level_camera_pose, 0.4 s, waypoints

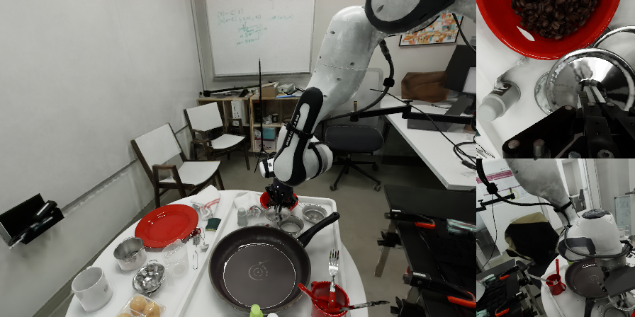R 104 565 691, -14 99 9, 77 16 -62, 2. Camera 669, -4 44 90, 100 8 0
R526641423486599509577516438002

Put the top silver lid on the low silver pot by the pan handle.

R536643418482597514577523441000
